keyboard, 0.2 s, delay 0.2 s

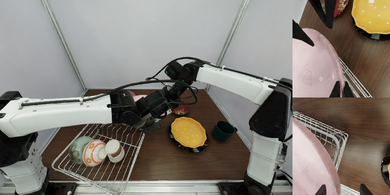R 83 391 399, -48 88 -1, 88 48 -3, 43. L 28 387 314, 28 76 59, 42 45 -79, 5. Camera 582, 0 63 77, 100 0 0

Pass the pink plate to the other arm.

R> x29 L> x5
